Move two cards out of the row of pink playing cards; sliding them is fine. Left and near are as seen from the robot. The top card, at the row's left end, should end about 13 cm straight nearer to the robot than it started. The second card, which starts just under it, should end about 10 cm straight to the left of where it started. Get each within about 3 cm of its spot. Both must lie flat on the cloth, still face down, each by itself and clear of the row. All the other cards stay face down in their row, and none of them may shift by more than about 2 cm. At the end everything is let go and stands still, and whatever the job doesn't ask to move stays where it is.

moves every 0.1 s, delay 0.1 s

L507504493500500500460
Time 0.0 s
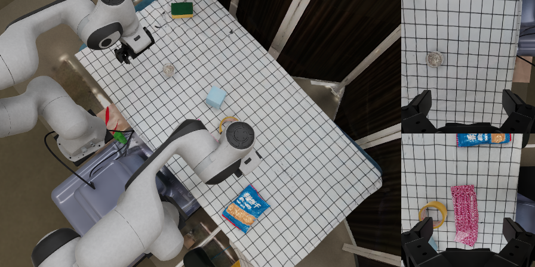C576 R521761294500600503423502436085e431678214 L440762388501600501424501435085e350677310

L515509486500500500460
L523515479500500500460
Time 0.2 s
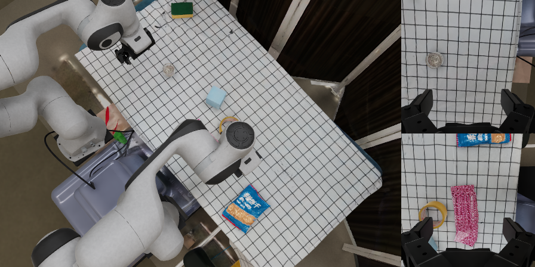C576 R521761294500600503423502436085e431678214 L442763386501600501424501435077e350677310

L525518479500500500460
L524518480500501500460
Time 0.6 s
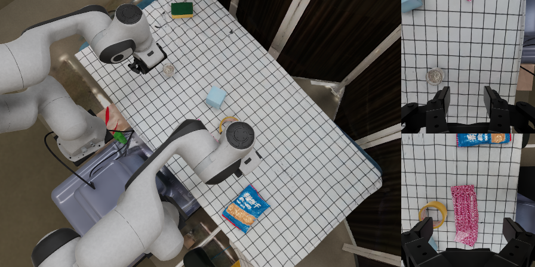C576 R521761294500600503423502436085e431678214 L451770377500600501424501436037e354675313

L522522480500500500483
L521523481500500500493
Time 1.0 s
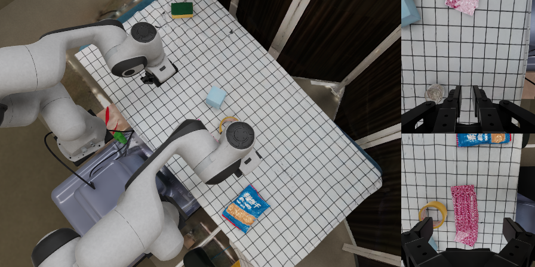C576 R521761294500600503423502436085e431678214 L459779369500600501423501436015e360672317

L520526482
L519526482499501500500
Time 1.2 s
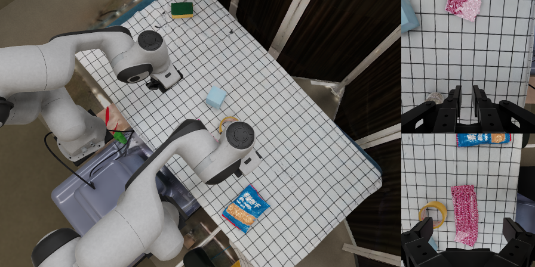C576 R521761294500600503423502436085e431678214 L463784366500600501423501436015e365671320

L519527483
L519527485
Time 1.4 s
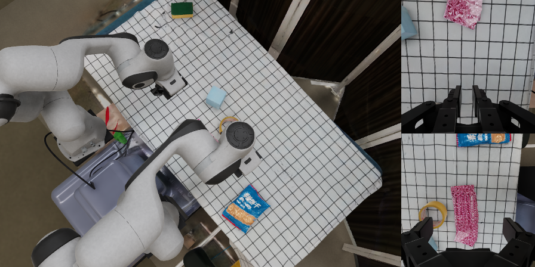C576 R521761294500600503423502436085e431678214 L467789362500600500423500436015e370670322

L519528484
L517528484
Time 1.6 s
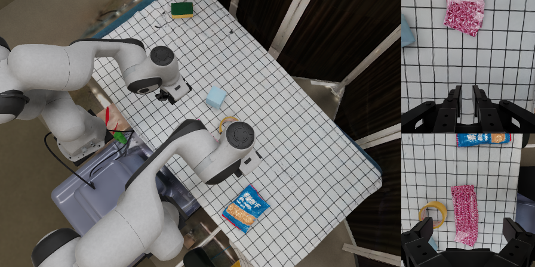C576 R521761294500600503423502436085e431678214 L471795358500600500423500436015e376669325

L516529486
L516530487
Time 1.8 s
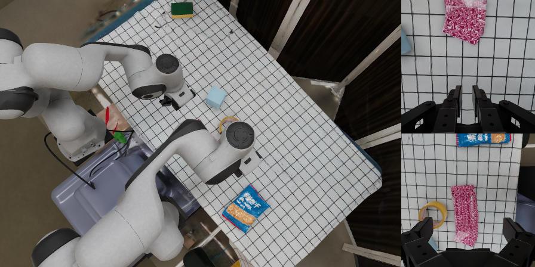C576 R521761294500600503423502436085e431678214 L474801355500600500423500436015e382669328

L516530487500501500500
L515530488
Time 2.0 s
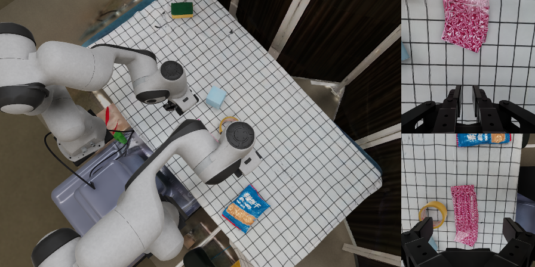C576 R521761294500600503423502436085e431678214 L477807352500600500423500437015e388670332

L513527490
L511524492
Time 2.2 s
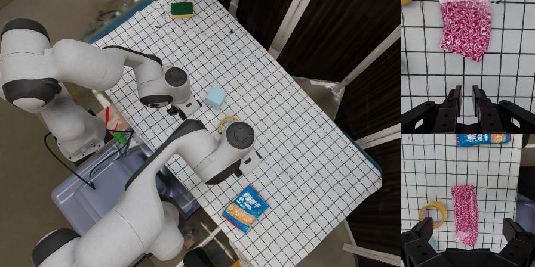C576 R521761294500600503423502436085e431678214 L479813350500600500422500437015e395671335

L509519494
L506511496
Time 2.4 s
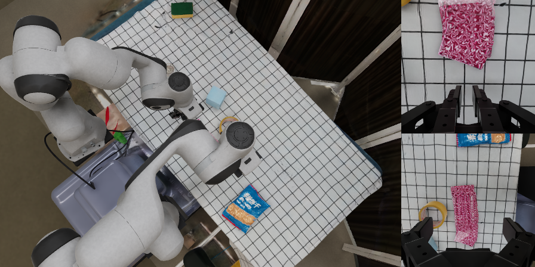C576 R521761294500600503423502436085e431678214 L481817348500600500422500437015e400673338

L504509497
L504509497
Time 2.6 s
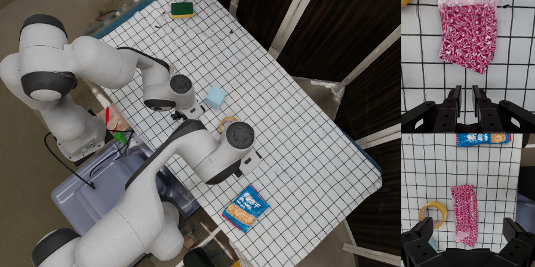C576 R521761294500600503423502436085e431678214 L482819347500600500422500437015e403674340

L504511497
L504510497
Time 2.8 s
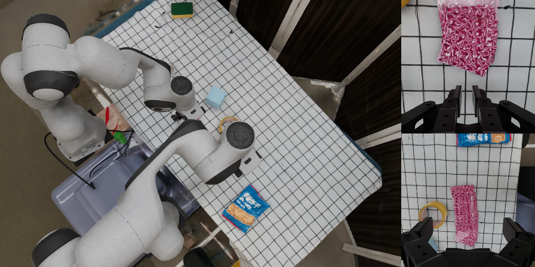C576 R521761294500600503423502436085e431678214 L483821347500600500422500437015e404674341

L503507498
L503507498
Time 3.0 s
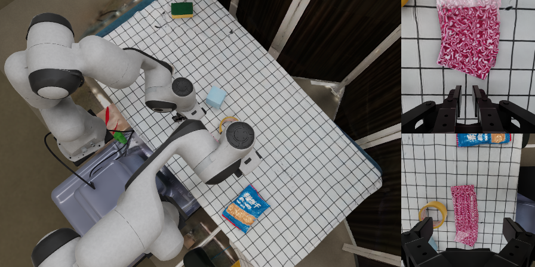C576 R521761294500600503423502436085e431678214 L483823346500600500422500437015e406675342

L503508498
L503507498
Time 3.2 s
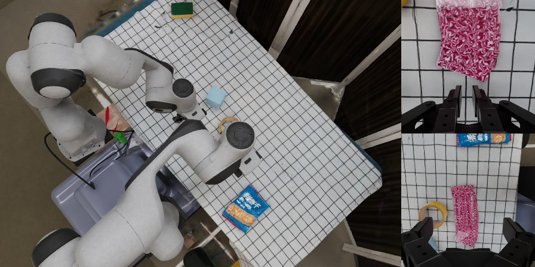C576 R521761294500600503423502436085e431678214 L484824346500600500422500437015e407676342

L502504499
hold
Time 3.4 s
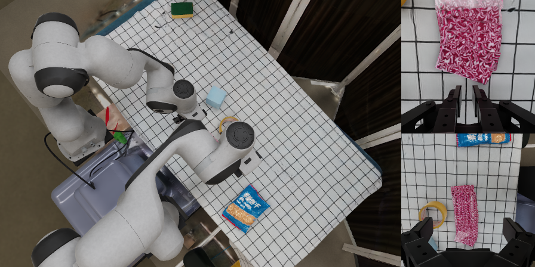C576 R521761294500600503423502436085e431678214 L484825345500600500422500437015e409676343

hold
hold
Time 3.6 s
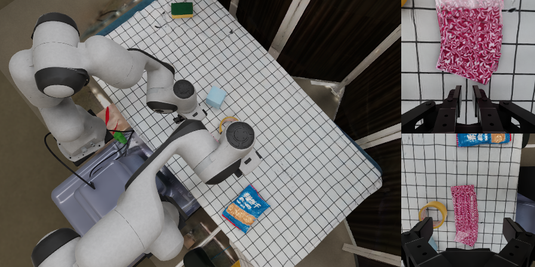C576 R521761294500600503423502436085e431678214 L484825346500600500422500437015e409676343

hold
L502502498500501500500
L504503496
L504503496
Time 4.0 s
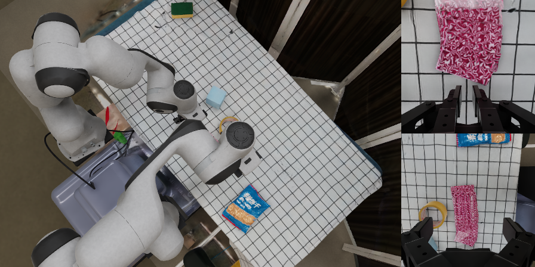C576 R521761294500600503423502436085e431678214 L484826345500600500422500438015e409677343

L503503497
L503504497
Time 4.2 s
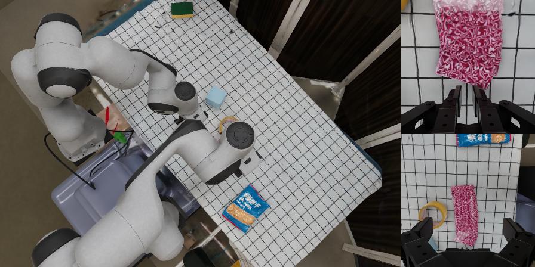C576 R521761294500600503423502436085e431678214 L485826344500600500422500438015e410677343

L503504496
L504504496
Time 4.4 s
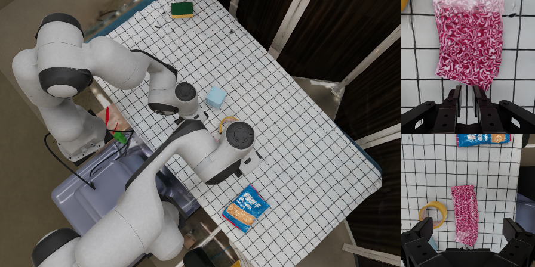C576 R521761294500600503423502436085e431678214 L486827343500600500422500438015e411678344

L504504497
L503503498
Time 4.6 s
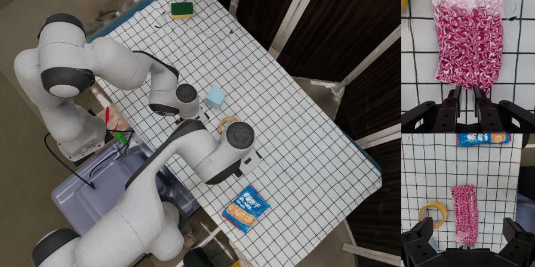C576 R521761294500600503423502436085e431678214 L486828343500600500422500438015e412678344

L502505497
L502505497
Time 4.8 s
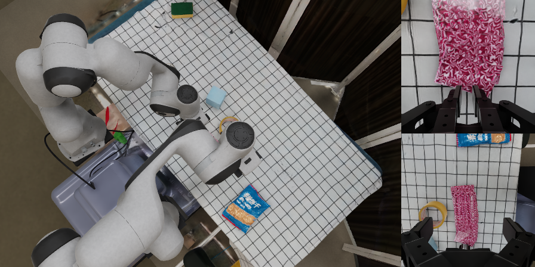C576 R521761294500600503423502436085e431678214 L487829342500600500422500438015e413679344

L503505498
L503505498
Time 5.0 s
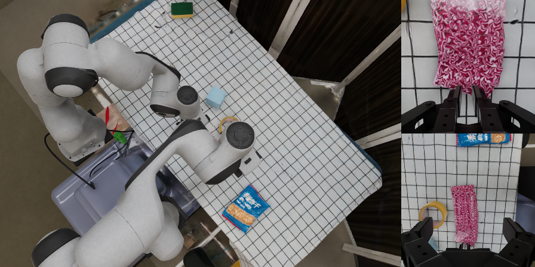C576 R521761294500600503423502436085e431678214 L487830341500600500422500438015e414679344

L502506499501501500500
L501505499
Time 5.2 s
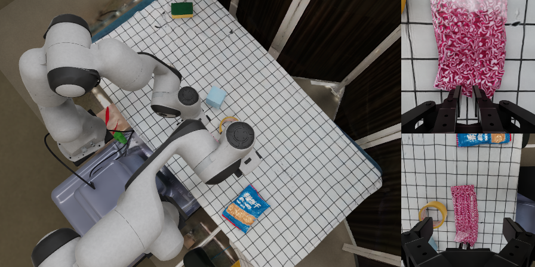C576 R521761294500600503423502436085e431678214 L488830341500600500421500438015e415680344

L501505499
L501505501
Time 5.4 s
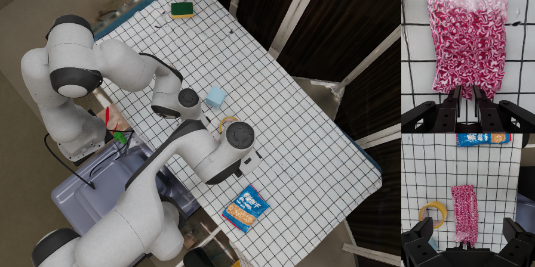C576 R521761294500600503423502436085e431678214 L488832341500600501421500439015e416680344

L500507501
L500507499
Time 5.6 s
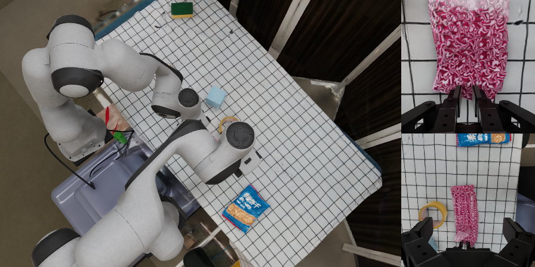C576 R521761294500600503423502436085e431678214 L488833341500600501421500439015e417681345

L501506500
L500500500
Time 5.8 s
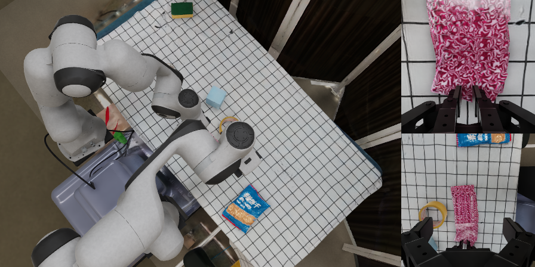C576 R521761294500600503423502436085e431678214 L488834341500600501421501439015e418681345

hold
hold
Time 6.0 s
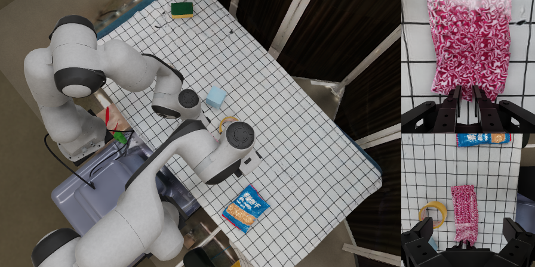C576 R521761294500600503423502436085e431678214 L488834341500600501421501439015e418681345

hold
L499501500
L499503500
L495504499
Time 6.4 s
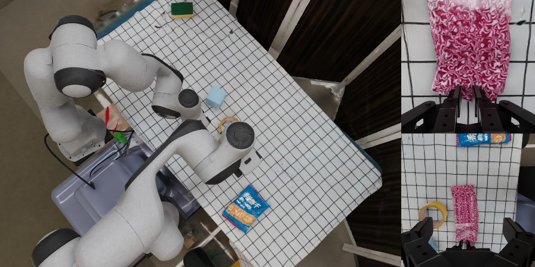C576 R521761294500600503423502436085e431678214 L488834341500600501421501438015e418681345

L492504498
L486504494
L481504491
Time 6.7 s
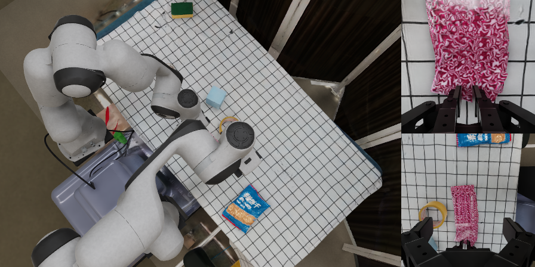C576 R521761294500600503423502436085e431678214 L487834341501600501421501439015e417681345

L477503485
L475502482
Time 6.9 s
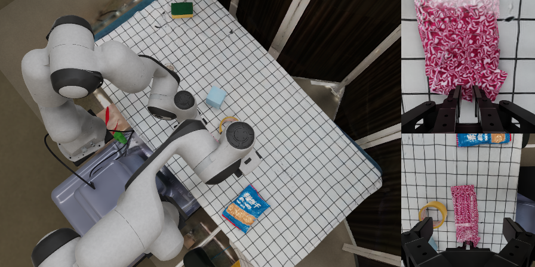C576 R521761294500600503423502436085e431678214 L484834339500600501421501439015e416680344

L475502480
L477502481
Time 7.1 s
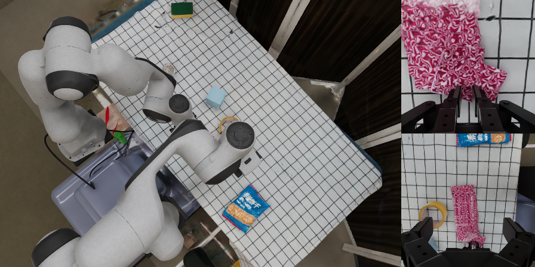C576 R521761294500600503423502436085e431678214 L479834335500600501421501439015e414679342

L480503481
L480503480
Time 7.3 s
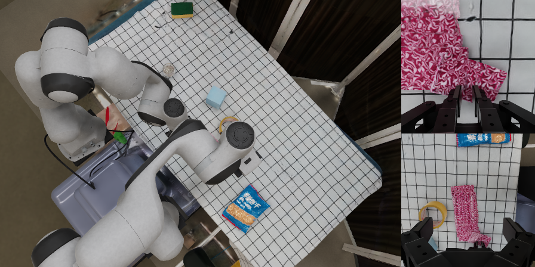C576 R521761294500600503423502436085e431678214 L475834332500600501421501439015e413678340

L486502487
L487502489
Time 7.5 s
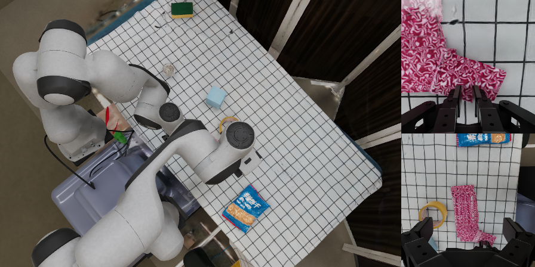C576 R521761294500600503423502436085e431678214 L471834328500600501421501439015e412677338

L489501490
L488501486
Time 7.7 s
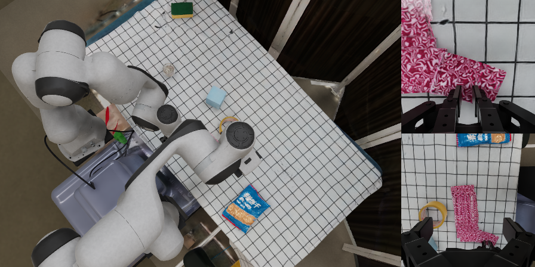C576 R521761294500600503423502436085e431678214 L469834327500600501421500439015e411677338

L492501491
L495501494
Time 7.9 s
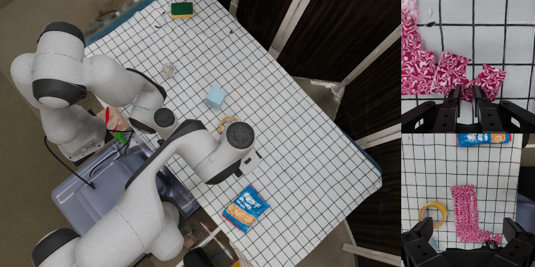C576 R521761294500600503423502436085e431678214 L467834324500600501421500439015e410677336

L495501495
L493502493
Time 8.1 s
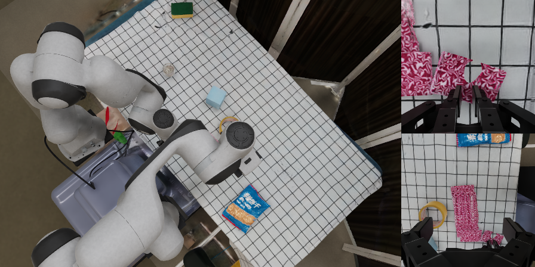C576 R521761294500600503423502436085e431678214 L467834323500600501421500439015e410676336

L492502493
L494504496
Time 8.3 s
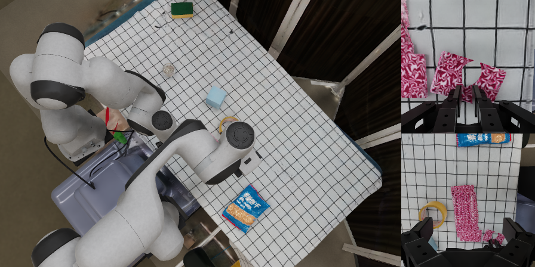C576 R521761294500600503423502436085e431678214 L466834321500600501421501439015e410676335

L494503496
L493503494
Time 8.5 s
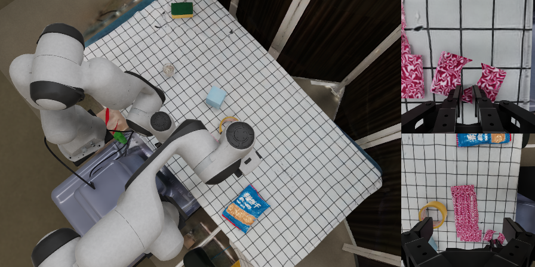C576 R521761294500600503423502436085e431678214 L465834321501600501421501439015e410676335

L492501494
L494501496
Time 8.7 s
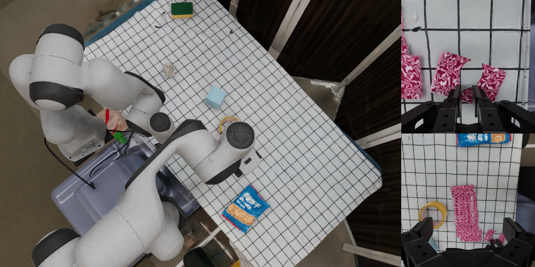C576 R521761294500600503423502436085e431678214 L464834320501600501421501439015e410676335

L496500499
hold
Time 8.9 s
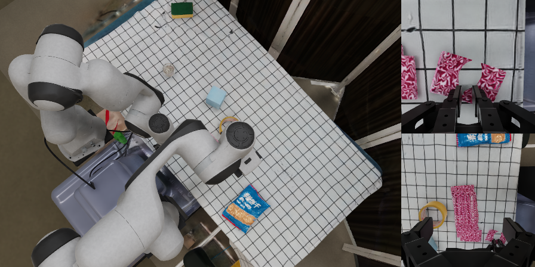C576 R521761294500600503423502436085e431678214 L464834319500600501421501439015e409676334

L498501500
L500500500
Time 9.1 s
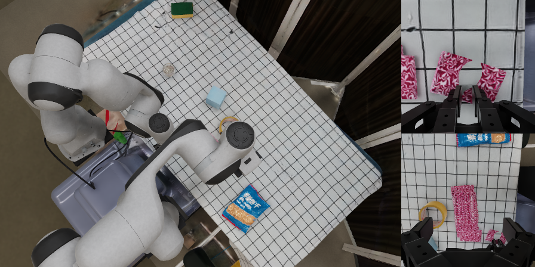C576 R521761294500600503423502436085e431678214 L463834319500600501421501438015e409676334

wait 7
L502492502
L504483503
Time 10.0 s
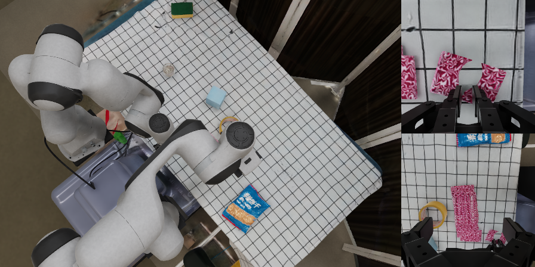C576 R521761294500600503423502436085e431678214 L463834319500600501421500439015e408676334

L515475513
L523475520
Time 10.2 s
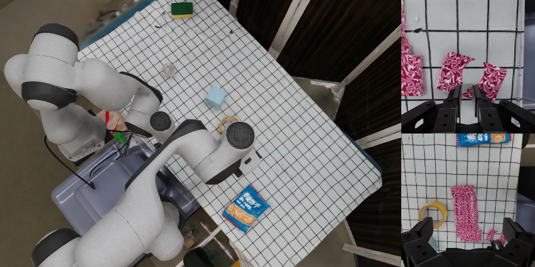C576 R521761294500600503423502436085e431678214 L465830321500600501421500438015e405674334

L529486524
L529495523
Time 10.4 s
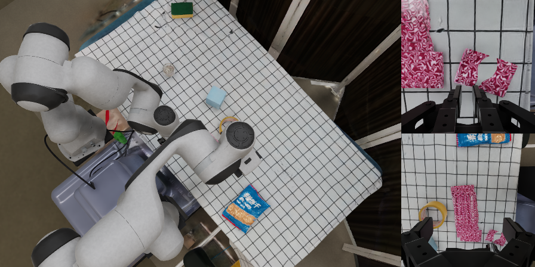C576 R521761294500600503423502436085e431678214 L470826325500600501421501438015e402673334

L520501516
L518503515500499500500
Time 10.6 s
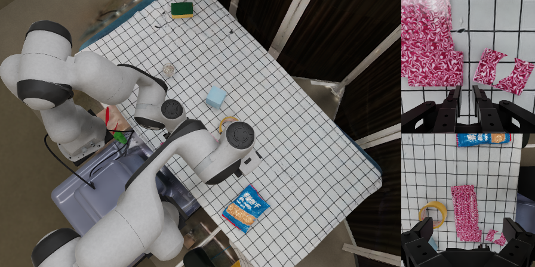C576 R521761294500600503423502436085e431678214 L476825329500600500421500438015e404674336

L516503513
L517504513
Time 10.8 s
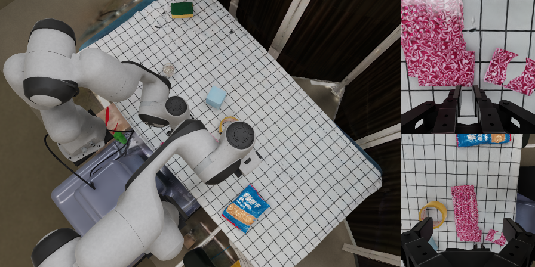C576 R521761294500600503423502436085e431678214 L479826332500600500422500438015e406675337

L513504511
L510502509
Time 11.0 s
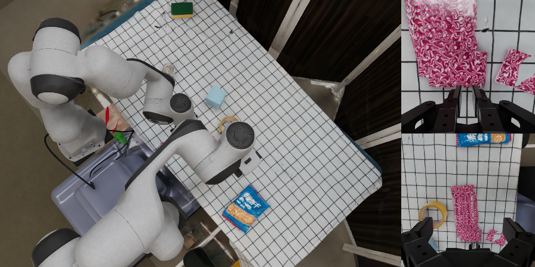C576 R521761294500600503423502436085e431678214 L482827334500600500422500438015e409676339

L508502507
L507503506
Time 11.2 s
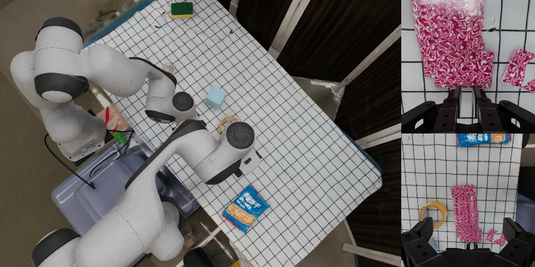C576 R521761294500600503423502436085e431678214 L483827336500600500422500438015e410677340

L506504505
L506503505
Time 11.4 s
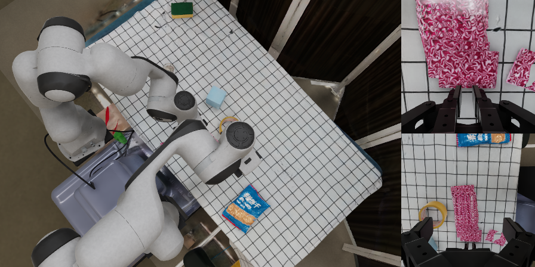C576 R521761294500600503423502436085e431678214 L484828337499600500422500438015e411677341

L507503505
L506503505
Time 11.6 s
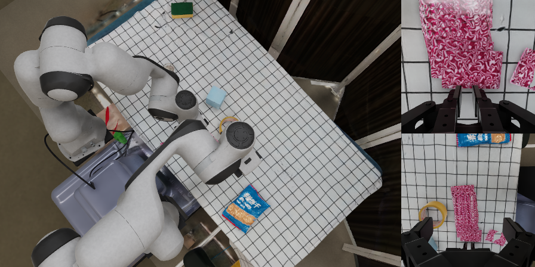C576 R521761294500600503423502436085e431678214 L486828338499600500422500438015e413678341

L504502503
L503500501
